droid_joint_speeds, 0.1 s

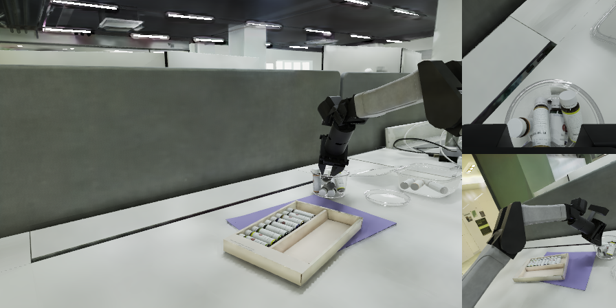R joints -17 155 138 -32 13 30, 610 -202 65, 55 -40 -74, -73 -66 -18, 21. Camera 56 535 330, 80 -56 -21, -57 -82 -3

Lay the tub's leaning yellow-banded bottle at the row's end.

[-0.01, -0.03, -0.06, 0.02, -0.01, -0.01, 0.92]
